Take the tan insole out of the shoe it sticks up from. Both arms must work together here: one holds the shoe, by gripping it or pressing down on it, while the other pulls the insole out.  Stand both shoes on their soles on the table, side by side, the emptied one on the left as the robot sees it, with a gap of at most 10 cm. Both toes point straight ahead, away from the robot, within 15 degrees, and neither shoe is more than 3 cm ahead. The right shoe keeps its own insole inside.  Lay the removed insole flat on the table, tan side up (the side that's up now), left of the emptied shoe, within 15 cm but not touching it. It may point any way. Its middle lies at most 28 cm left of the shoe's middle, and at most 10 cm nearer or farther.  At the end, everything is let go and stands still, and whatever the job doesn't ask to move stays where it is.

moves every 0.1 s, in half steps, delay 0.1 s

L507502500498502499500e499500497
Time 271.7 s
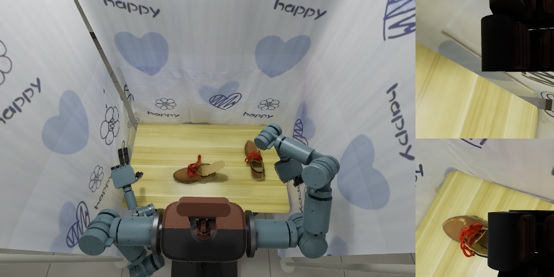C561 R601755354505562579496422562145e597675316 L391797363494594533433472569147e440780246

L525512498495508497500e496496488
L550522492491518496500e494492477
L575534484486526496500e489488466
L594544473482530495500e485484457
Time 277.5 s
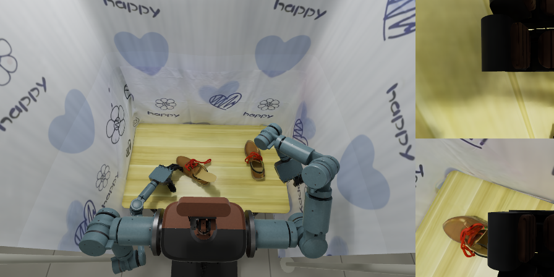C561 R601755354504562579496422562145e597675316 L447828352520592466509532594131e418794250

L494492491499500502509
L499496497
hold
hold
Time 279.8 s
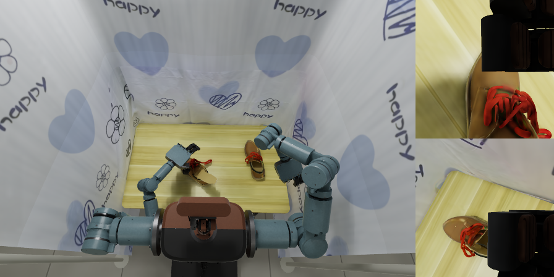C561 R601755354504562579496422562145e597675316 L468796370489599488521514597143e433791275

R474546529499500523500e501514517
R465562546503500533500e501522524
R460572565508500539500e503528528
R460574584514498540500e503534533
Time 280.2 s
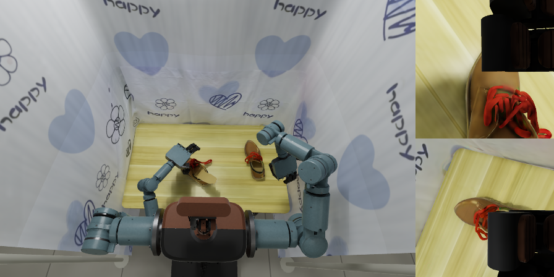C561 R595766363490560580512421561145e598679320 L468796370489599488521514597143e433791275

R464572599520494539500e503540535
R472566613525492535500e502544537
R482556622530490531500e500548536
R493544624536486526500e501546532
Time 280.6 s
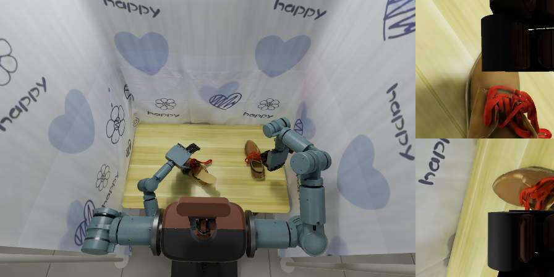C561 R587779382472543586530419550145e598686326 L468796370489599488521514597143e433791275

R504530622538484518500e500544529
R511520612536484511500e500544526
R515514598533484505500e499542523
R514508578528486501500e501534517
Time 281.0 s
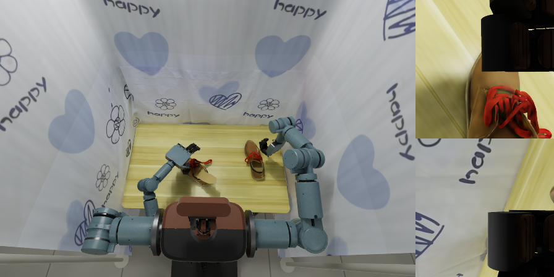C561 R587786411454510588537412529144e598696333 L468796370489599488521514597143e433791275

R512502555522488500500e501524513
R508500532513492499500e500514507
R504502512e501506503
hold
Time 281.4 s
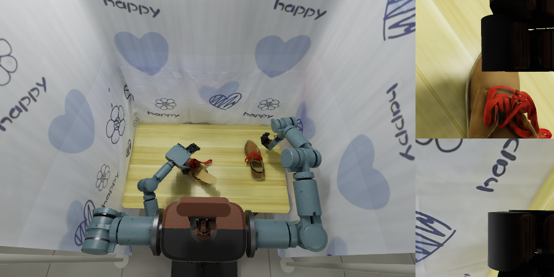C561 R589786421447498585535409520144e598701335 L468796370489599488521514597143e433791275

hold
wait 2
R498512499 L500510500502502501500
R500524500 L500520500
R500528500 L501524498502500504500
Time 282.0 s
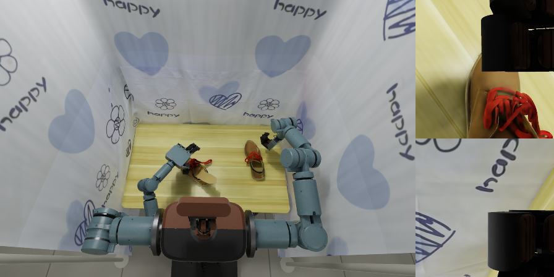C561 R589787422447498585535409520144e598701335 L468797370488599489521514597143e432791274

R501526498 L501522498
R499526497 L502522497501500503494e473512494
R498528499 L501524498502502504494e472514496
R500528500 L500524500504502505500
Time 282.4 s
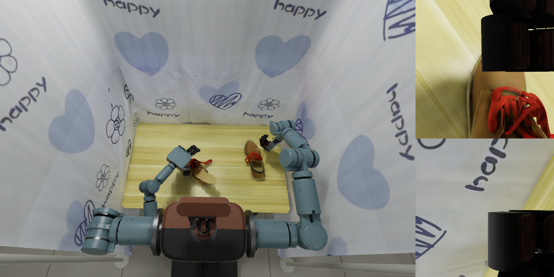C561 R589793421447498585535409520144e598705337 L468803370486599490521513597140e428793272

R500526500499502502500 L501522498
R500526500 L501522498501500503500
R500528500 L501524498
R498528499 L503524499502502504500
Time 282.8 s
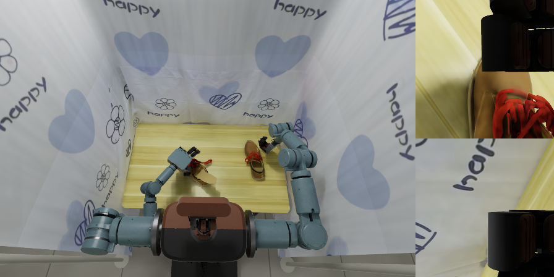C561 R589799421448498585536409520144e598708338 L468807370484598492520511597138e425795270

R501526498 L501522498
R496522495 L501524498503500502493
R491518492 L501528498502500504493
R490518489 L502530497502502504500
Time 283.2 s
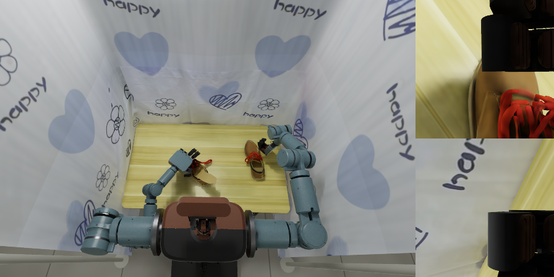C561 R588803421448498586536409520144e598711339 L468811371482598494521510597134e422796269

R493512493 L501518498
R489506488 L501518498
R483502482 L502522501
R479500477 L502524501
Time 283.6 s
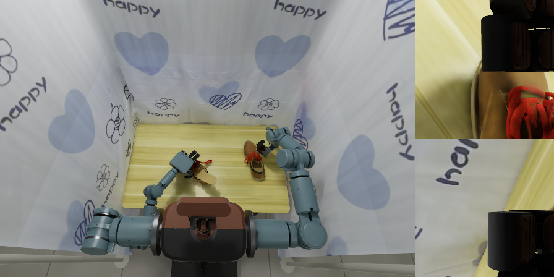C561 R587806419448498586536409519142e597710339 L469816370480598495521509597130e418797268

R482498481 L500522500
R482500481 L501522498499500502494
R482500481 L503524499501500503494
R480500480 L502524501
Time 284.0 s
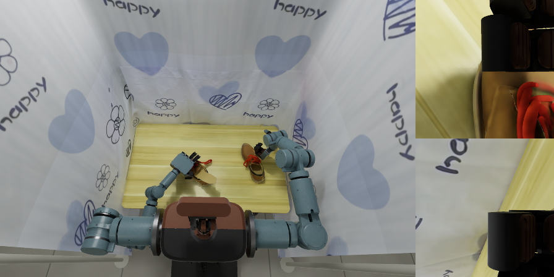C561 R582806414448498586536409520143e595706337 L469822370479598495521509597126e415798268

R480498482 L500522500
R482500481 L502518501500500500485
R482500481 L504516501500500500486
R480500480 L506516502
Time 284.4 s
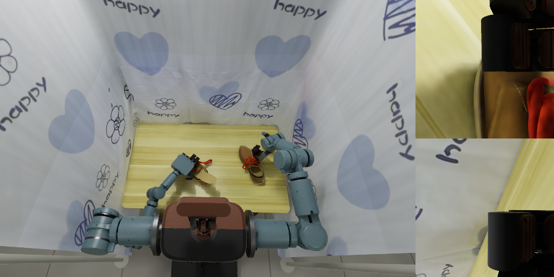C561 R578806410448498586536409520143e592703336 L469826371479598496521509597110e412798269

R482500481 L506514502
R485500479 L508508505500500500462
R486500477498496499500 L512502508500500500462
R488500475494496498500 L512500508498500499487
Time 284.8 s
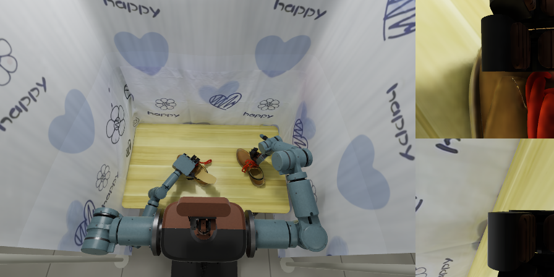C561 R575806406448498585536409520143e590700335 L471828372479598496521509597094e411798270

R492500483 L509500504498500499488
R501502484494496498500 L503498502500500500468
R510504478488494497500 L502496501500500500468
R514504478486494496500 L500498500500500500468
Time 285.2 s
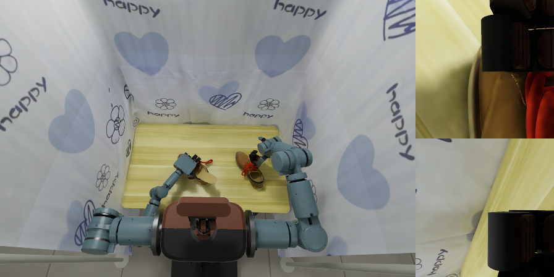C561 R574807401445504583533410527143e589698335 L472828372479598495521509597093e413798271

R512502482489494498500 L500498500
R513502480489494498500 L503490499502502501490
R514502478486494496500 L504482501
R514502478486494496500 L504480501502502501490
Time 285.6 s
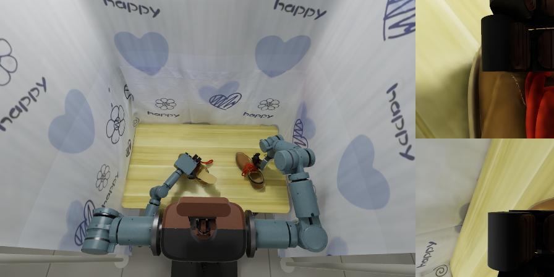C561 R576808397441512580530412535143e591698335 L473827372478598496522509597093e413798271

R510504480488494497500 L504482501
R507502478489494498500 L509480501505504503490
R504502476491494499500 L513476502507508504490
R502502475489496498500 L516476501506510506490
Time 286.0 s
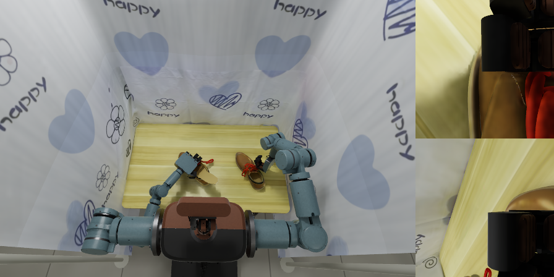C561 R578808392438522575526415546143e593699335 L474823372476597499524507597093e416797271

R501502484494498498500 L509484504504506505490e514496504
R493500486 L514490504502506501490
R485500479 L521492501501510498490
R484500477 L522492503502512501490
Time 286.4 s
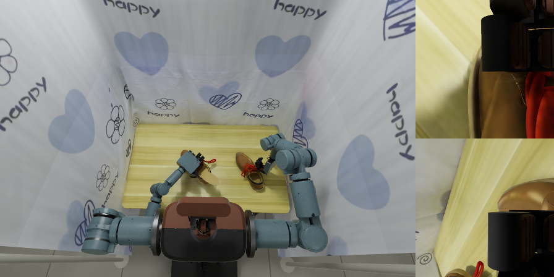C561 R578808388437525574524416549143e592698334 L477820373474596503530506595093e417797274

R484500480 L517494504502512501490
R484498480 L518494505502512501490
R483498479 L521496504502514501490
R482500476 L525496502500514500490
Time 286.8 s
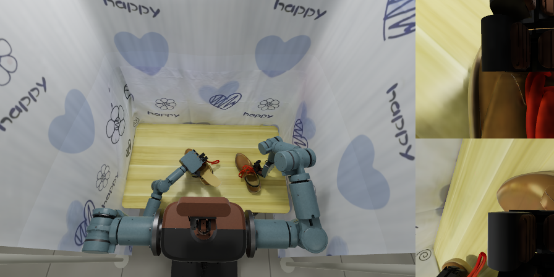C561 R575808383437525574524416549143e590695333 L481819373473596506539505592093e415797279

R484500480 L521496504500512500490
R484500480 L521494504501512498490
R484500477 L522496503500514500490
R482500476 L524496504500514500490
